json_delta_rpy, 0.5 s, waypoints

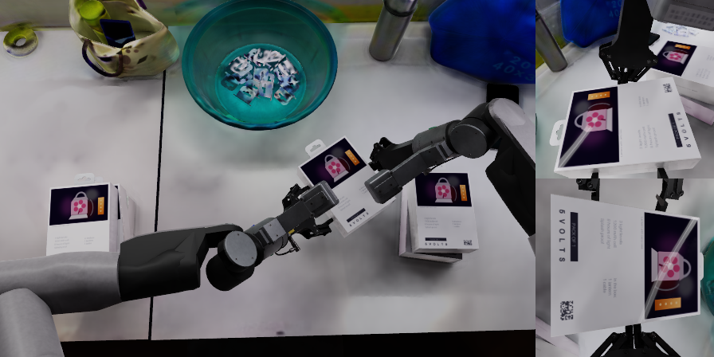R 468 -226 130, 12 44 -89, 79 51 35, 0. L 390 -110 123, 49 -59 -64, -83 -54 -14, 70. Camera 147 -9 1021, 32 -1 -95, -2 -100 0

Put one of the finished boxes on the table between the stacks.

{"right": {"position": {"x": 0.6, "y": 26.3, "z": -29.4}, "rotation": {"roll": 0.1, "pitch": 0.6, "yaw": 6.3}}, "left": {"position": {"x": 3.2, "y": 4.8, "z": -19.2}, "rotation": {"roll": -0.2, "pitch": -0.6, "yaw": 5.5}}}
